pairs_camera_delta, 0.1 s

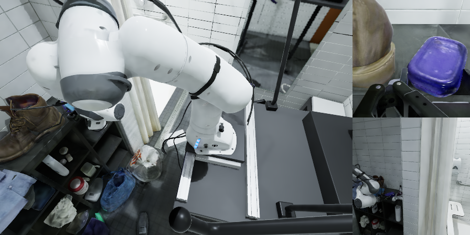R -517 -45 900, -86 -7 51, 39 -73 56, 76. Camera 997, 0 -61 -80

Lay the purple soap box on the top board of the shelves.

position x=+3 y=+3 z=+2 rotation rx=+0.1 ry=+0.4 rz=-0.5 grip=-39
